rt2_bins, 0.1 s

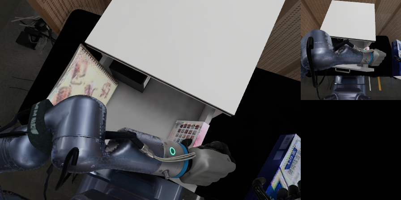R 279 -303 605, 24 7 -97, 40 90 17, 51, tips -9 95 121, -21 136 143, -21 85 84, -35 80 71, -51 87 61. L 317 -134 550, 47 22 -85, -12 -94 -31, 17, tips -16 105 107, -6 122 135, 6 84 83, 22 84 71, 39 90 64. Camera 267 -44 1050, 22 8 -97, 35 -94 0

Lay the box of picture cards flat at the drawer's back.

0 128 128 128 128 128 128 171 128 128 128 128 128 128 128 128 128 128 128 128 128 128 128 129 129 129 127 129 128 255 128 128 128 128 128 128 128 128 128 128 128 128 128 128 128
